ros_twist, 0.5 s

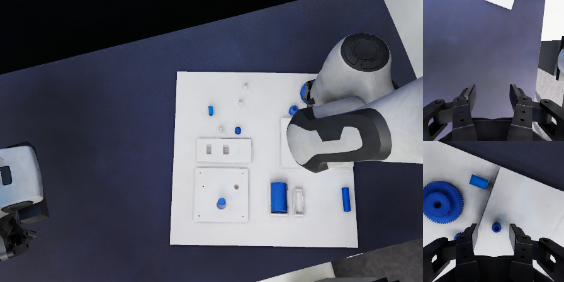R 405 -281 46, 0 0 -100, -100 -4 0, 42. L 326 256 304, -3 -1 -100, -100 -1 3, 44. Camera 166 19 990, 27 -8 -96, -28 -96 0

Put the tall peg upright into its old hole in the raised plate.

right_twist: {linear: {x: -0.087, y: 0.217, z: 0.033}, angular: {x: 0.00, y: 0.00, z: -0.34}}
right_gripper: {position: 0.042}
left_twist: {linear: {x: 0.000, y: 0.000, z: 0.000}, angular: {x: 0.00, y: 0.00, z: 0.00}}
left_gripper: {position: 0.044}
